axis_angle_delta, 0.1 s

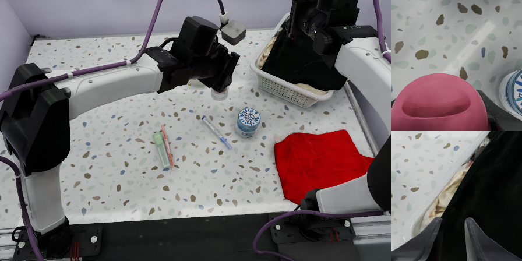R 440 -296 265, 93 1 -37, 1 -100 0, 18. L 369 -118 164, 55 -63 -55, -76 -65 0, 41. Camera -136 -21 718, 52 -2 -85, -6 -100 -1

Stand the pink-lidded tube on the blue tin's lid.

right position: 0.0 0.0 0.0; gripper: 1.8
left position: -0.2 -0.6 0.7; rotation: -0.80 -0.56 -0.23 1.8; gripper: 2.0
